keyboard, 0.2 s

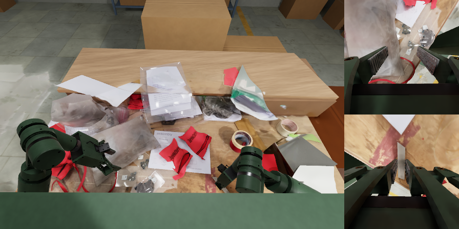R 225 777 175, 0 100 -1, 82 0 57, 17. L -230 658 239, 26 96 14, 47 0 -88, 68. Base. Head 0 54. Camera 801, 0 81 58, 100 -1 0

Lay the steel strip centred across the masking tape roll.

R> d6 r27 w9 e1 x2 L> z2
